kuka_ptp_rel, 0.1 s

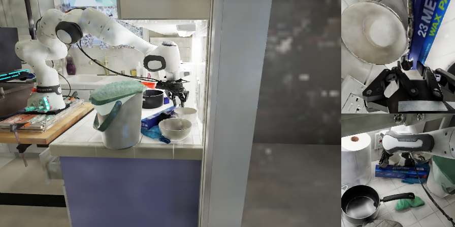R joints -38 56 39 -81 -19 134 -61, 754 -60 68, 16 28 -95, -88 47 -1, 42. Camera 754 -1189 396, -4 95 -32, 100 4 0

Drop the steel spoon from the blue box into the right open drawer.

PTP_REL {A1 0.03, A2 -0.07, A3 0.00, A4 0.05, A5 -0.03, A6 -0.19, A7 0.22}
GRIP(2.4)
